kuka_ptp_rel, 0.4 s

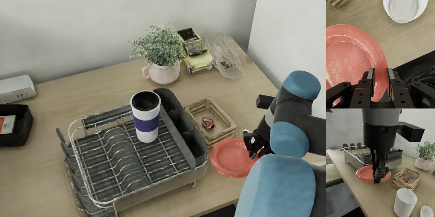R joints -223 -98 132 -125 -81 -14, 388 -127 153, 12 10 -99, -48 -86 -15, 16. Camera -48 353 972, 63 -28 -73, -40 -92 0

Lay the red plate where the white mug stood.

PTP_REL {A1 0.05, A2 2.69, A3 2.05, A4 -4.75, A5 -0.01, A6 0.05}
GRIP(0.0)
